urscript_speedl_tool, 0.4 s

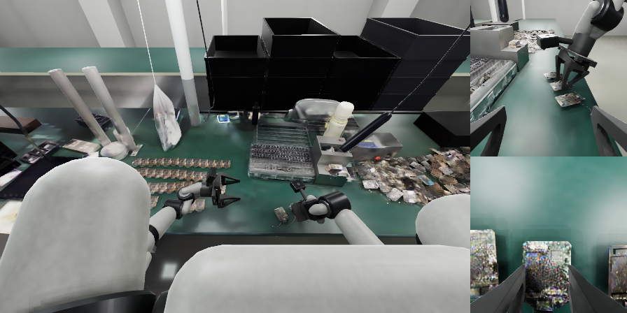R 248 670 340, -12 91 39, 94 -1 33, 35. L 7 570 376, 100 0 0, 0 0 -100, 75. Base. Camera 694, 0 72 69, 100 0 0

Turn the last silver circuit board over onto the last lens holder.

speedl(in_tool([0.003, 0.001, -0.001, 0.00, 0.01, 0.00]), a=5) # right
rq_move(99) # right
speedl(in_tool([0.000, 0.000, 0.000, 0.00, 0.00, 0.00]), a=5) # left
rq_move(39) # left
set_base([0.000, 0.000, 0.000])
